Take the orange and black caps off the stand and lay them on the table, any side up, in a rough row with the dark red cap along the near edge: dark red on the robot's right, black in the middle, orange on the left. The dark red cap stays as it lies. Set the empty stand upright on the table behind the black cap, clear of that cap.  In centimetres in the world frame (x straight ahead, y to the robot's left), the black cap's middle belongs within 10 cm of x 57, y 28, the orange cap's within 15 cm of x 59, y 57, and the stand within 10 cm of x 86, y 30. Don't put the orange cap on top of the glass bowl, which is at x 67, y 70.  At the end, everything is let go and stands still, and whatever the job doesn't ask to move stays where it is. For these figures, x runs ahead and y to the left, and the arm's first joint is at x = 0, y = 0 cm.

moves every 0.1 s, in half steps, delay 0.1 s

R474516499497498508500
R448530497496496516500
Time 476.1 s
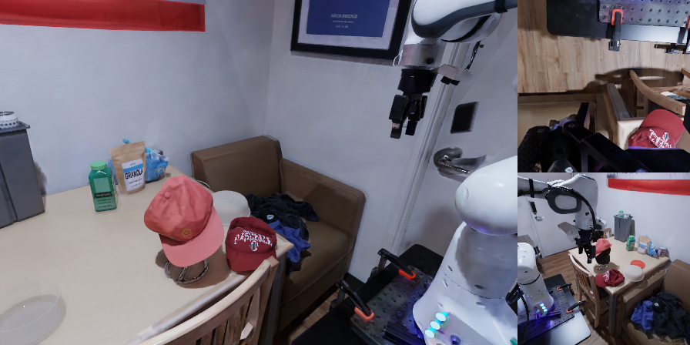C525 R597558432500599489426492433088e640484328

R422544496495494524500
R436538498495494520500
R432540497493494519493
R428540497493494523493
R416546497492492527495
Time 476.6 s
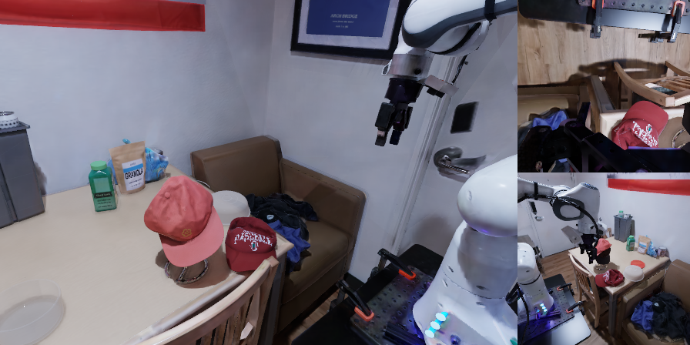C525 R585565431489598485429482432081e640482332

R434536497495494522500
R432538497495494522500
R426538498495494524500
R416544497492492527500
R436536498493494521500
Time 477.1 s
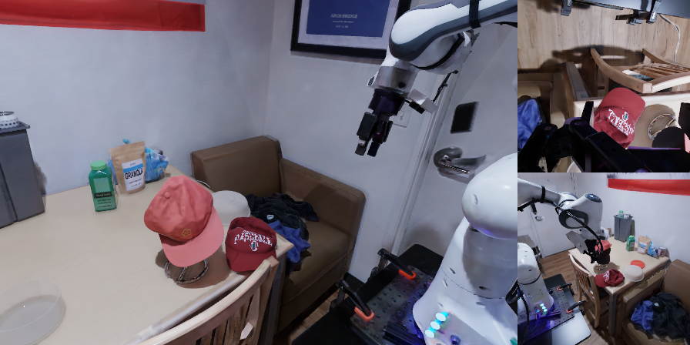C525 R571573430476595481435470430081e640480338

R434538499493494521494
R427540501495494524494
R415544499495494526495
R436536498495494520500
R434538497495494520500
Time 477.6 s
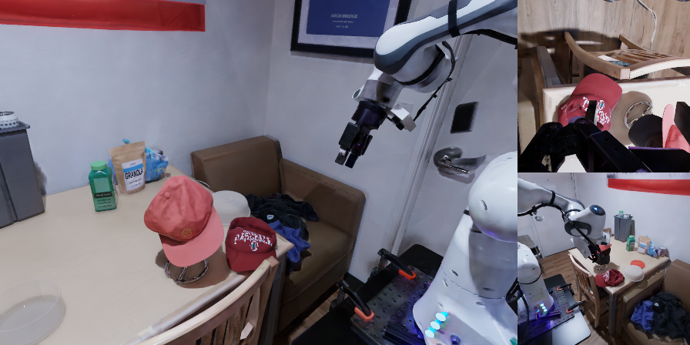C525 R559580429465591477441459430075e638477347

R427540501495494524500
R417544499494494528500
R437538500495494520500
R437542502496494518493
R429542503495494520493
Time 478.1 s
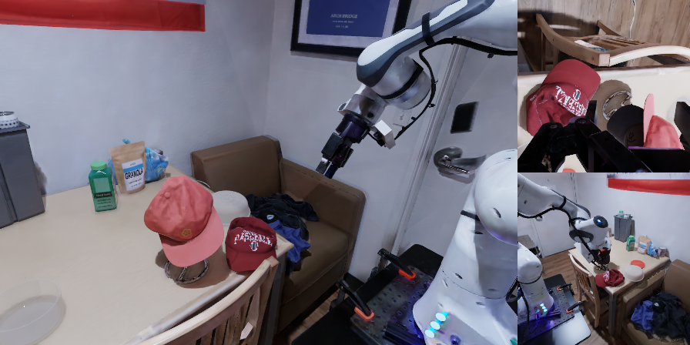C525 R548587428455585473449450430074e634475357

R417544503495494526495
R436536508496494518500
R434540512498494518500
R427540517497494520500
R415544515497494524500
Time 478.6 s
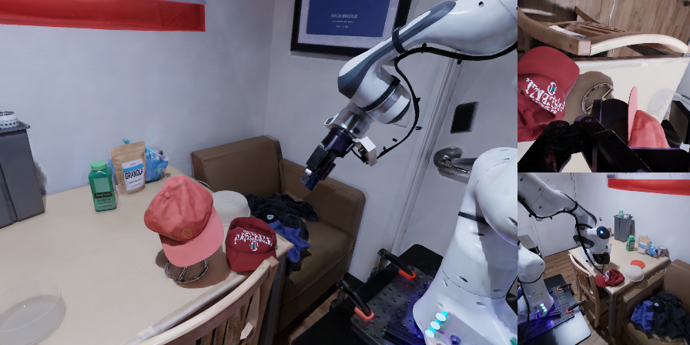C525 R534594426444576467460440431067e623473367

R435538516498494516500
R433542516498492516494
R426542512496492518494
R414544511495492524495
R432538513496492518500
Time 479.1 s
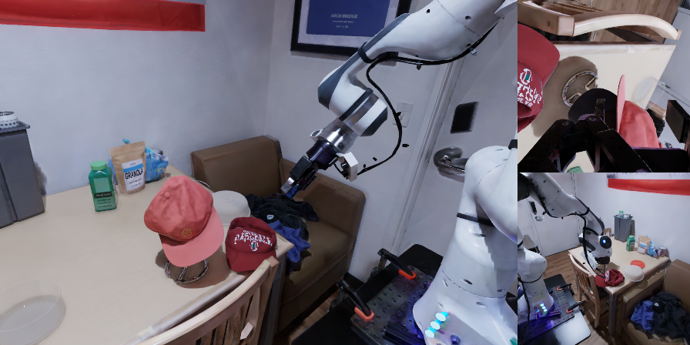C525 R523600425436568464468434432061e609474375

R430544513498492518500
R424544514497492520500
R412546511495492524500
R428540509498492518500
R429548507498492518494
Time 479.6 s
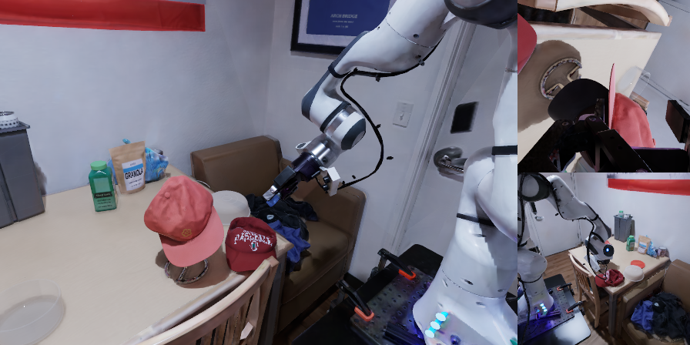C525 R511607425430559460479429433061e589478380

R425550504495494520494
R421550504495494524500
R437542506495494520500
R449544503498494516500
R457538502498496514500
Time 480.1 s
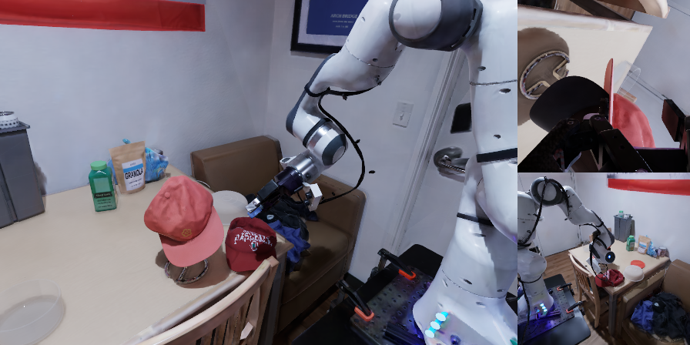C525 R499617423426550455489425435055e573487386

R460530501498498514500
R464526499498498514500
R468520500498498512500
R473516503498498512500
R475512505499500510500
